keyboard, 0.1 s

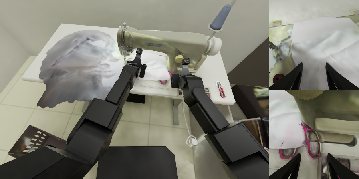R 232 531 365, 3 77 64, 100 0 -4, 50. L 28 537 455, 24 66 71, 95 0 -32, 46. Base. Camera 580, 0 87 50, 100 0 0

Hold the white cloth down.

-
